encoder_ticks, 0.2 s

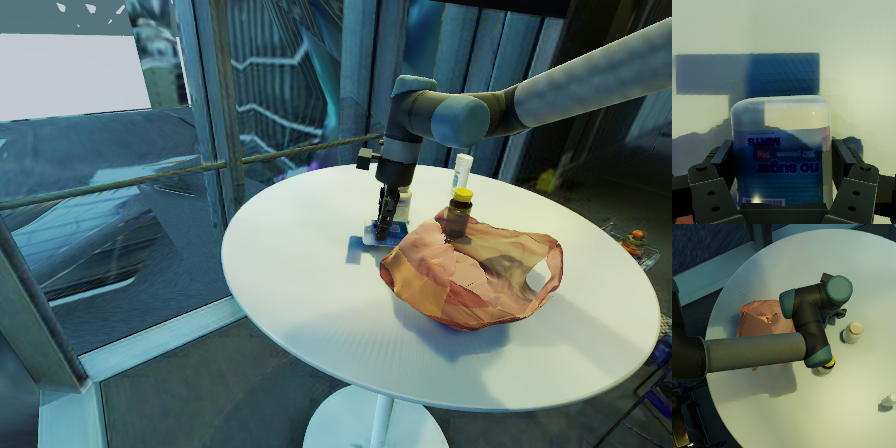R joints -192 -51 79 -116 -80 -57, 727 23 35, 0 17 -99, 70 -70 -12, 57. Camera 307 477 393, 68 -53 -50, -61 -80 2
-138,1470,2942,733,1134,1400,57

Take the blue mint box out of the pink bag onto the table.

-139,1474,2942,734,1136,1399,76
